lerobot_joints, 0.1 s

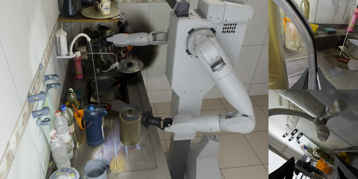R joints -6 -53 2 78 -92 -36 45, 640 -464 346, 69 72 9, 48 -35 -81, 62. L joints -35 24 -20 -110 15 -19 3, 345 87 98, 88 -47 -3, -47 -88 13, 12. Camera 491 1336 1174, -9 -82 -56, -99 10 0
{"right_j1.pos": -5.6, "right_j2.pos": -53.0, "right_j3.pos": 2.4, "right_j4.pos": 77.8, "right_j5.pos": -92.2, "right_j6.pos": -36.3, "right_j7.pos": 45.5, "right_grip.pos": 68, "left_j1.pos": -35.4, "left_j2.pos": 24.3, "left_j3.pos": -20.4, "left_j4.pos": -110.1, "left_j5.pos": 14.6, "left_j6.pos": -19.4, "left_j7.pos": 2.7, "left_grip.pos": 13}

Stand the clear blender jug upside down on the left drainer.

{"right_j1.pos": -5.7, "right_j2.pos": -54.4, "right_j3.pos": 4.2, "right_j4.pos": 77.4, "right_j5.pos": -93.2, "right_j6.pos": -35.8, "right_j7.pos": 45.3, "right_grip.pos": 70, "left_j1.pos": -35.2, "left_j2.pos": 23.8, "left_j3.pos": -20.1, "left_j4.pos": -109.6, "left_j5.pos": 13.4, "left_j6.pos": -20.7, "left_j7.pos": 1.9, "left_grip.pos": 0}
